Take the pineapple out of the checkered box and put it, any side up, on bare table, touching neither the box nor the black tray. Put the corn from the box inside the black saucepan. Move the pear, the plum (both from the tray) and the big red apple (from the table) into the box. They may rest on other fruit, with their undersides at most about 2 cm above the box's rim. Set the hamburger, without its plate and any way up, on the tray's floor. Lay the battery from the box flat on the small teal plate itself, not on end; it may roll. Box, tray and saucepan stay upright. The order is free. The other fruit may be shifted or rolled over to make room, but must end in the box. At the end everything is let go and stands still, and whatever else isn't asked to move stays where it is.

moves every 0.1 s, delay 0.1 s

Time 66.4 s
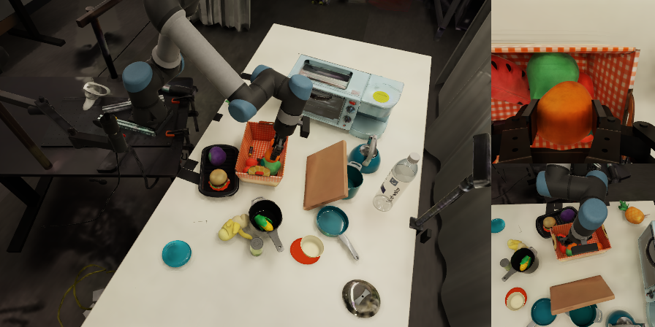C553 R528729431478596481494480402041

R507495483496481505490
R505498490497487503490
R504500495499493502490
R503501498499496501490
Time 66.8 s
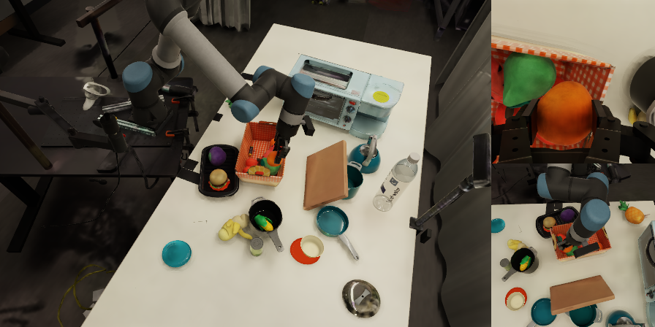C553 R529727427478594475509476403041

R502502500
R502502501
R501502501
R501502501
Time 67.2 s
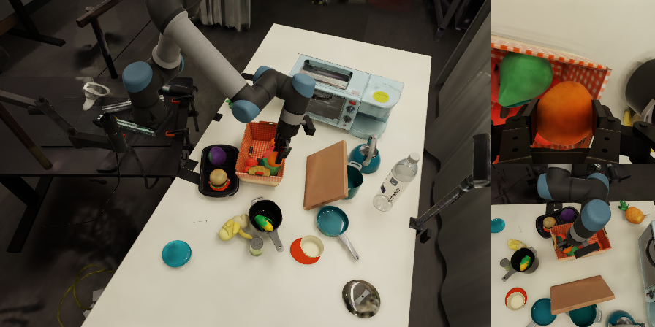C553 R530727427478594474511476404041

hold
hold
hold
hold
